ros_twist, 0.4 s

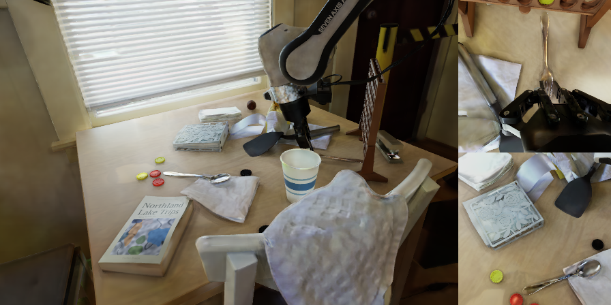R 551 70 26, -27 -16 -95, -51 86 0, 25. Camera 171 734 439, 64 -60 -48, -71 -70 -8

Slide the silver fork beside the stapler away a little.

twist: {linear: {x: -0.013, y: -0.031, z: 0.004}, angular: {x: 0.00, y: -0.02, z: 0.02}}
gripper: {position: 0.044}
